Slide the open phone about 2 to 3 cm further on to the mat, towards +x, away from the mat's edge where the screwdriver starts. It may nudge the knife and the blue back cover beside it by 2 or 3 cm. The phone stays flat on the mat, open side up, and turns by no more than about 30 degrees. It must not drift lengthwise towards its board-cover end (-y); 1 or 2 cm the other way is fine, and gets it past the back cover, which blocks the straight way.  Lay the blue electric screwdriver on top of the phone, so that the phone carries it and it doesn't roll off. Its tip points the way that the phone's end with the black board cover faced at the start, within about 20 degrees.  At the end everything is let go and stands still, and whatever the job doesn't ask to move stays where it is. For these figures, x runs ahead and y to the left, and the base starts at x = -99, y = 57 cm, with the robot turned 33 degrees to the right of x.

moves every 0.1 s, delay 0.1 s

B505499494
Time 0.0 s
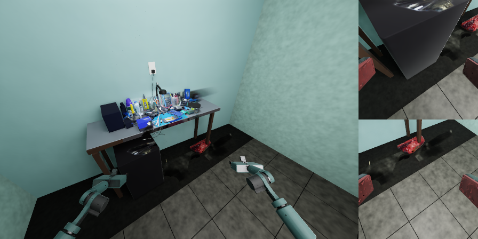C533 R603671375501567574600501498086e609636249 L403681360501565576600498500086e396639233 E500534

R502502499 L497502498 B510499489
R502502500 L497502498 B515499486
L499501499 B518498483
L499501499 B519498483
L498501499 B519498483
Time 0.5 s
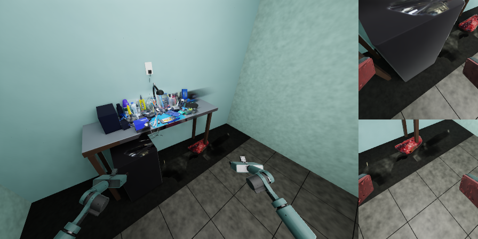C533 R603671375501567574600501498086e609636249 L403681360501565576600498500086e396639232 E500534

B519498482
B519498482
B519497482
B519497483
B519497483
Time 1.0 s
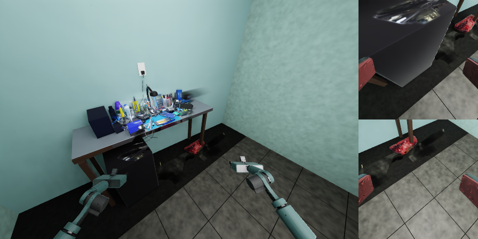C533 R603672375501567574600501498086e609636249 L403681360501565576600498500086e396639232 E500534

B519498483
B519498483
B519498482
B519498482
B519498482
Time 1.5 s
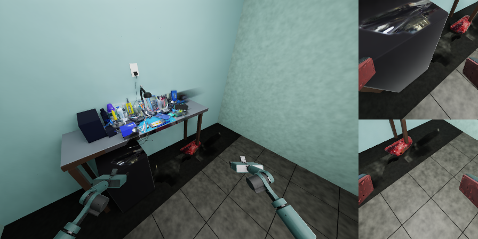C533 R603672375501567574600501498086e609636249 L403681360501565576600498500086e396639232 E500534

B519498483
B519498483
B519497483
B519497483
B519497482
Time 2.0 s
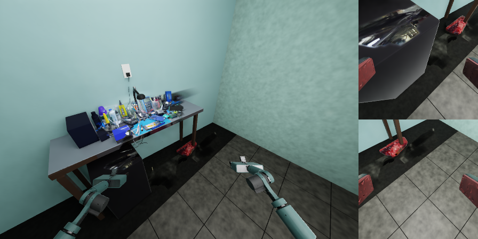C533 R603672375501567574600501498086e609636249 L403681360501565576600498500086e396639232 E500534

B519498482
B519498482
B519498483
B519498483
B519498483
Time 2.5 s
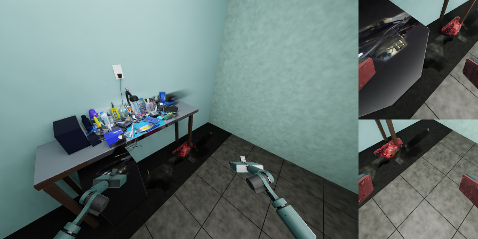C533 R603672375501567574600501498086e609636249 L403681360501565576600498500086e396639232 E500534

B519498482
B519498482
B519498482
B519498483
B519498483
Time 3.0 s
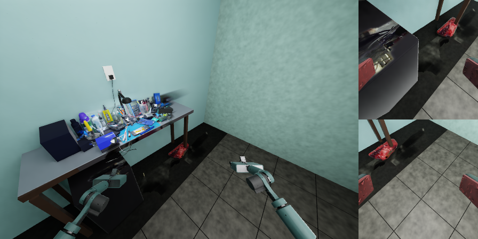C533 R603672375501567574600501498086e609636249 L403681360501565576600498500086e396639232 E500534

B519498483
B519498483
B519498482
B519498482
B519498482
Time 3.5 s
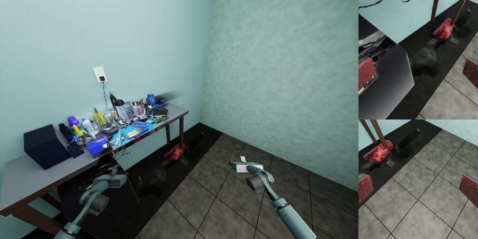C533 R603672375501567574600501498086e609636249 L403681360501565576600498500086e396639232 E500534

B519497483
B520497483
B520498483
B520498483
B519498482
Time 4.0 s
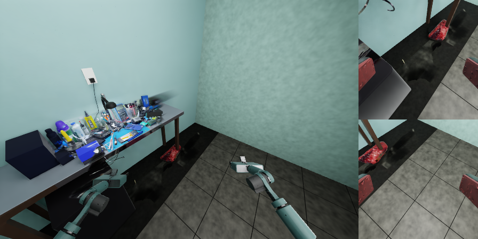C533 R603672375501567574600501498086e609636249 L403681360501565576600498500086e396639232 E500534

B519498482
B519498482
B519498483
B519498483
B519498483
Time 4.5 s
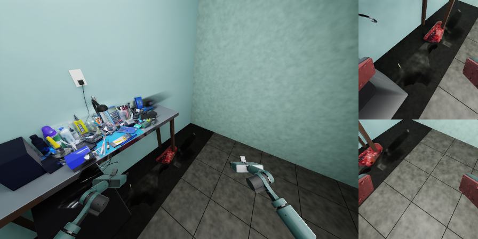C533 R603672375501567574600501498086e609636249 L403681360501565576600498500086e396639232 E500534

B519498482
B519498482
B519498483
B519498483
B520498483
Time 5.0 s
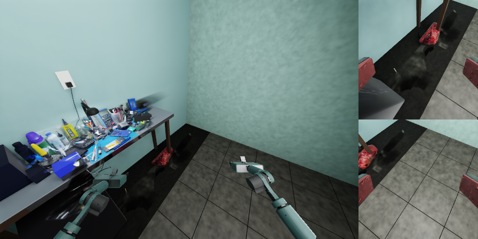C533 R603672375501567574600501498086e609636249 L403681360501565576600498500086e396639232 E500534

B520498483
B520498482
B519498482
B519498482
B519498482
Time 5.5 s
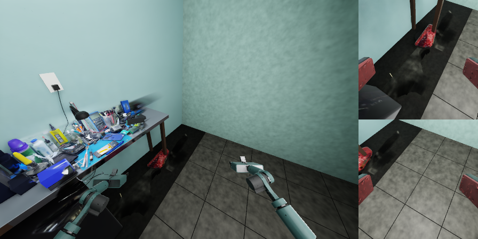C533 R603672375501567574600501498086e609636249 L403681360501565576600498500086e396639232 E500534

B519498483
B519498483
B519499483
B519499483
B520499482
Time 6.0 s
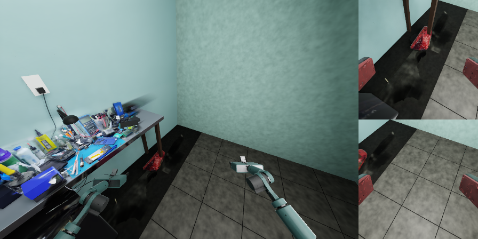C533 R603672375501567574600501498086e609636249 L403681360501565576600498500086e396639232 E500534

B520498482
B520498482
B519498483
B519498483
B519498483
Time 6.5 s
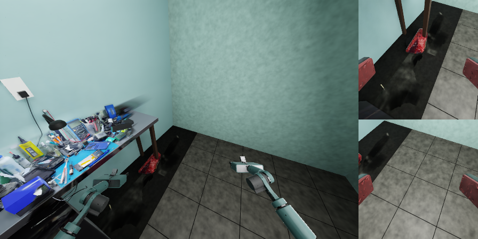C533 R603672375501567574600501498086e609636249 L403681360501565576600498500086e396639231 E500534

B514499488
B510499492
hold
hold
hold
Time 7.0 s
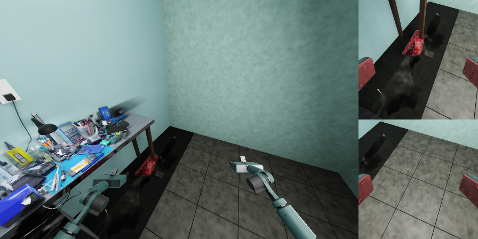C533 R603672375501567574600501498086e609636249 L403681360501565576600498500086e396639232 E505535

hold
hold
E775535
E775535
E732514
E662501
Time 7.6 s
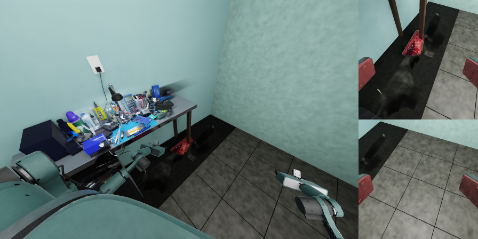C539 R667670286545567559579501438086e596634182 L498680395547565560580498440086e416638296 E529541

E590500
E526500
hold
hold
L499486500498502504500
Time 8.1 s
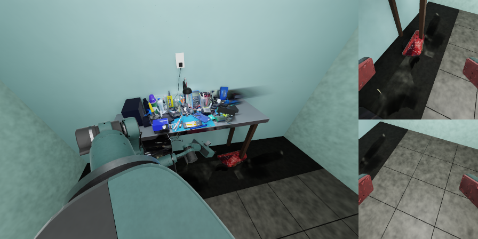C537 R675671233561567542556501417086e576635156 L548680388563565543557498418086e440637324 E555541

L498473501497504508500
L495456507496507511500
L490447511494508515500
L485446520495509516500
L480449526495509515500
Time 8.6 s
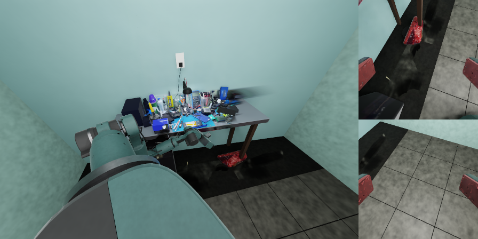C537 R675671233561567542556501417086e576635156 L542660392549582528546503411086e445630344 E555541

L473456532494508515500
L470461536494508515500
L467469540494508516500
L465475542494508516500
L462483544494508515500
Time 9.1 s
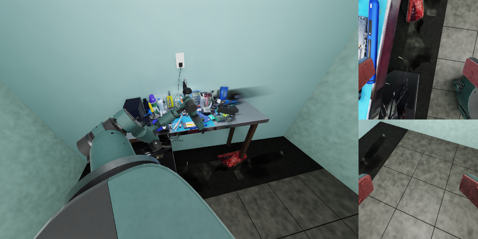C537 R675671233561567542556501417086e576635156 L525643411525596512530504405086e451611372 E555541

L461489545494508515500
L466497539495507514500
L472502533496506511500
L480504523497504508500
L486505516498502506500
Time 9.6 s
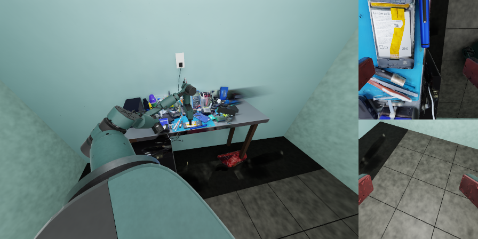C537 R675671233561567542556501417086e576635156 L508642430502600501518501402086e453595384 E555541

L494503508499501503500
L499500502
hold
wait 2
L497508506
L495517512500501500500
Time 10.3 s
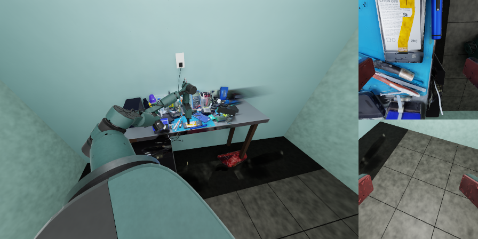C537 R675671233561567542556501417086e576635156 L507644432501600500516500401086e454592385 E555541

L494524513500502500500
L494526513
L495525509499501500500
L498522506
L499516503500501500500
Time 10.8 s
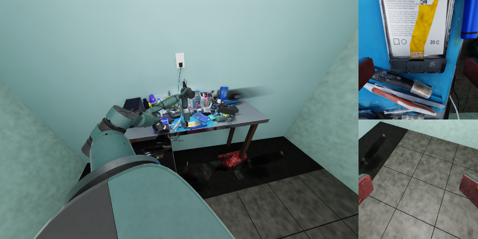C537 R675671233561567542556501417086e576635156 L504657438500600499514499401086e454593385 E555541

L500512501
L500506500
hold
hold
hold
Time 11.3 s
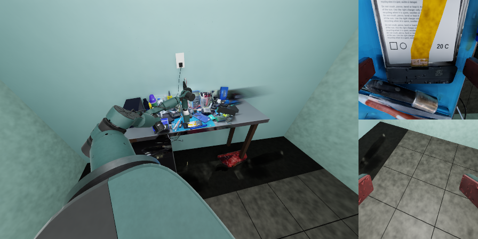C537 R675671233561567542556501417086e576635156 L504660439500600499513499401086e455594384 E555541

L499501499
L499502498
L499502498
L499502499
L500503500
L500504500
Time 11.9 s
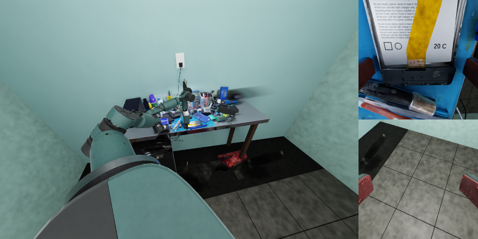C537 R675671233561567542556501417086e576635156 L504661438500600500513499401086e454594384 E555541

L500503500
hold
hold
hold
hold
L500500500500500500482
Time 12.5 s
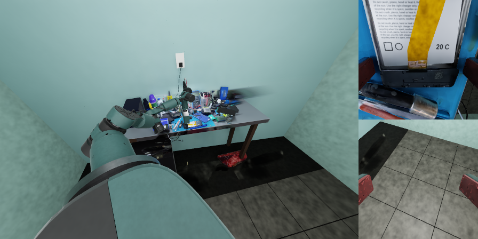C537 R675671233561567542556501417086e576635156 L504661438500600500513500401086e454594384 E555541

L500500500500500500482
L500500500500500500492
L500500500500500500493
L500500500500500500493
L498500501
L496499502
L494499504
L493500506
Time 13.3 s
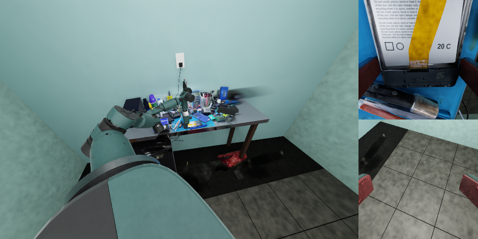C537 R675671233561567542556501417086e576635156 L503661439501600500512499401076e454594384 E555541

L494500507
L494499507
L495499507
L495500508
L496500506
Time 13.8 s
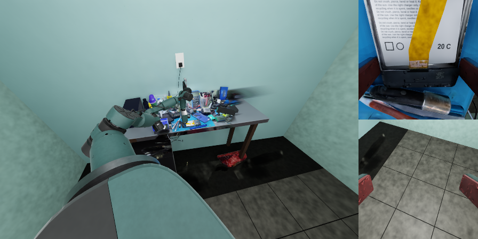C537 R675671233561567542556501417086e576635156 L500661442501600499512499401076e454592385 E555541

L497499505
L498499503
hold
hold
hold
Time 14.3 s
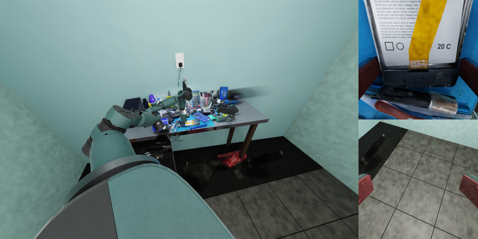C537 R675671233561567542556501417086e576635156 L499661444500600499512499401076e454591385 E555541

hold
L500500500500500500514
L500500500500500500511
L500500500500500500505
hold
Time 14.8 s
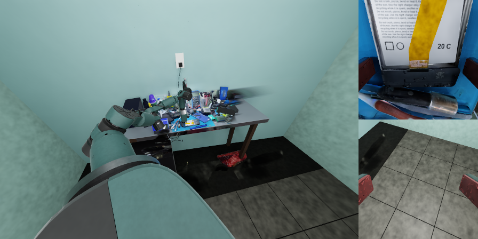C537 R675671233561567542556501417086e576635156 L499661444500600499512499401086e454591386 E555541

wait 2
L504489499500499500500
L507479497501498500500
L524477489501497500500
L538480482500496500500
L548488478500496499500
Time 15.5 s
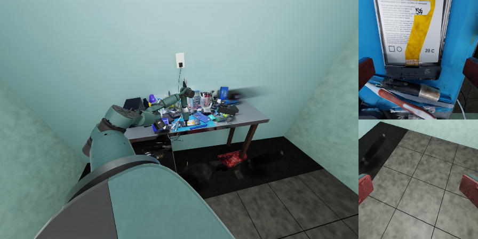C537 R675671233561567542556501417086e575635156 L507653439500600500518500402086e459590385 E555541

L550497478500496500500
L544503480500497500500
L538505483500497499500
L527507487
L519506491500499500500
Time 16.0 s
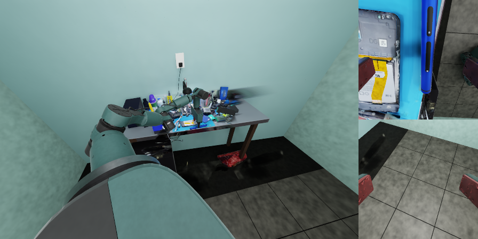C537 R675671233561567542556501417086e576635156 L528655429500600500524500403086e472590382 E555541

L509503496
L503500499
hold
hold
L497502501500500500460
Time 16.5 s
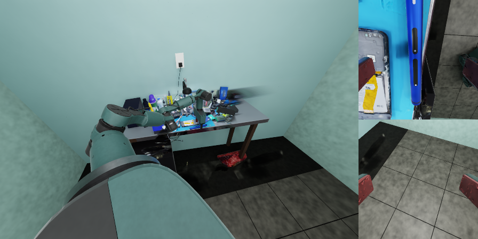C537 R675671233561567542556501417086e576635156 L530655429500600500525500403086e475590380 E555541

L494504502500500500460
L493506502500499500462
L494507502500499500480
L496508501500500500491
L498509500
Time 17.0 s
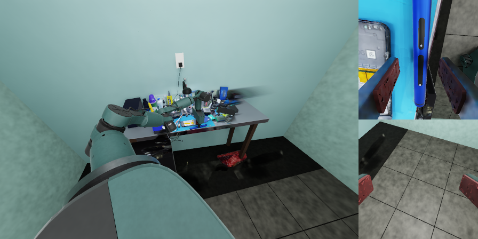C537 R675671233561567542556501417086e576635156 L528658430500600500526500403035e473591380 E555541

L499509500
L499508500
L500505500
L500504500
L500502500
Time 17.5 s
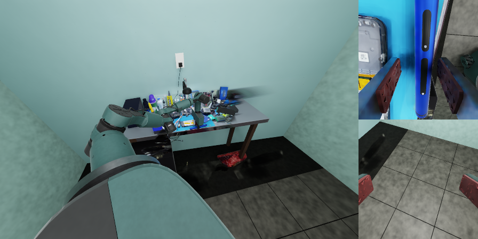C537 R675671233561567542556501417086e576635156 L527661430500600500526500403034e473592380 E555541

hold
hold
hold
L500500500500500500466
L500500500500500500466
L500500500500500500481
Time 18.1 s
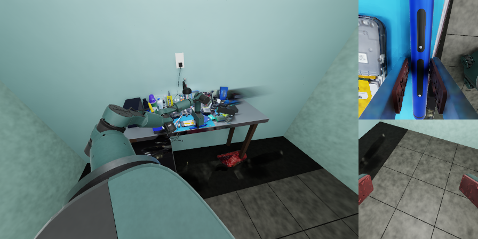C537 R675671233561567542556501417086e576635156 L527662430500600500526500403015e473592380 E555541

L500500500500500500485
L500500500500500500485
L500500500500500500485
L499492501500501500490
L498485503500502500490
L490482512500504500490
L482481520500505500490
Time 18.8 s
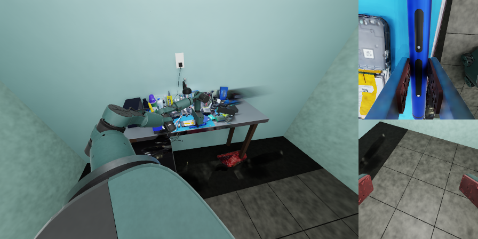C537 R675671233561567542556501417086e576635156 L525657432500600500522500402015e472590381 E555541

L477489525500504500490
L476497527500504500490
L480503523500503500490
L485506518500503499490
L491507511
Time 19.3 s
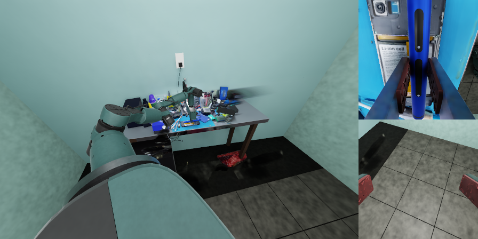C537 R675671233561567542556501417086e576635156 L514656444500600500514500401015e470583385 E555541

L494507507
L497504504
hold
hold
hold
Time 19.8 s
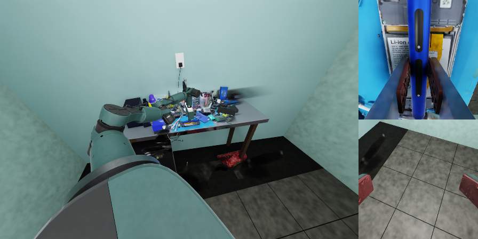C537 R675671233561567542556501417086e576635156 L512658446500600500514500401015e471582386 E555541

hold
L501501499
L500503500
L500503500
L500503500
L500503500
L500503500
L500503500
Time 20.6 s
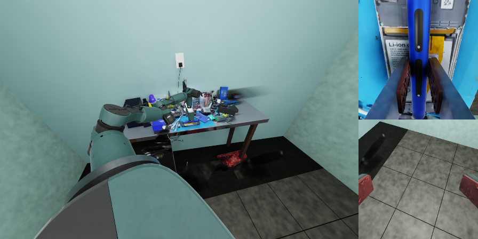C537 R675671233561567542556501417086e576635156 L513659446501600500514500401015e471582385 E555541

L500500500
L500500500
L500500500
L500499500
L499498499
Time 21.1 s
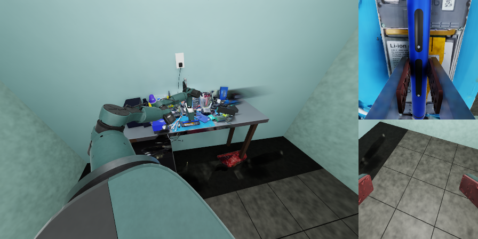C537 R675671233561567542556501417086e576635156 L513659446501600500514500401015e471581385 E555541

hold
hold
L500500500500500500540
L500500501500500500540
L500500500500500500540
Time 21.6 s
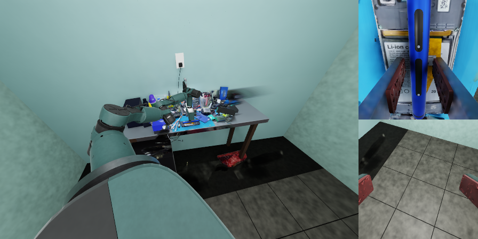C537 R675671233561567542556501417086e576635156 L513659446500600499514499401043e471582385 E555541

L500499500500500500540
L500490499500500500525
L500481498500500500508
L501470486
L503463474
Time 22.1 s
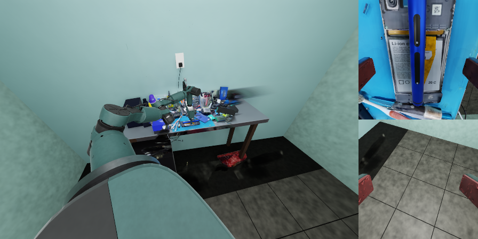C537 R675671233561567542556501417086e576635156 L514651443501600500514500401085e468584385 E555541

L503473463
L505482456
L503492460
L503498467
L502500482
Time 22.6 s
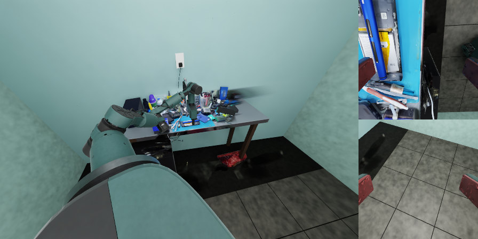C537 R675671233561567542556501417086e576635156 L516641423501600500514500401085e461594383 E555541

L500501496
hold
hold
hold
hold
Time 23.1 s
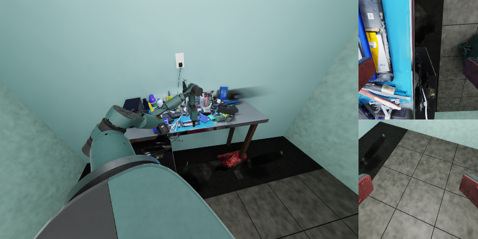C537 R675671233561567542556501417086e576635156 L516642422501600500513499401085e460596382 E555541

hold
hold
hold
hold
hold
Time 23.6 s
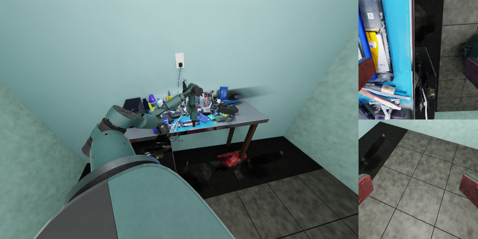C537 R675671233561567542556501417086e576635156 L516642422501600499513499401085e460596382 E555541

hold
hold
hold
hold
hold
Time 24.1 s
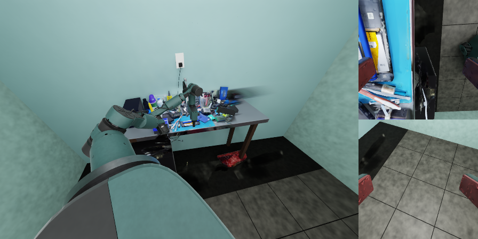C537 R675671233561567542556501417086e576635156 L516642422501600499513499401085e460596382 E555541

done
